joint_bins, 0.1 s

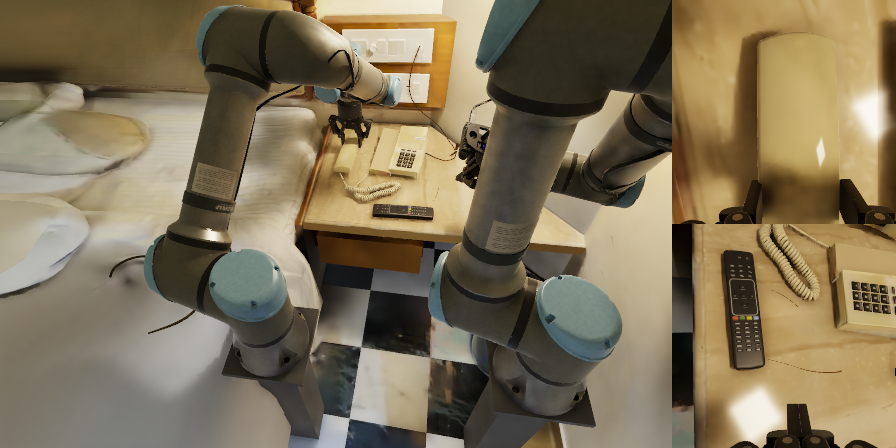R joints 72 -84 142 -163 -63 259, 469 -131 151, 37 39 -85, 93 -13 34, 0. L joints 75 -42 80 -126 -89 -7, 736 193 47, 1 0 -100, -14 -99 0, 53. Camera -338 3 851, 65 17 -74, 16 -98 -8

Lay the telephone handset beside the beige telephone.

128 128 128 128 128 128 1 128 128 128 128 128 128 37
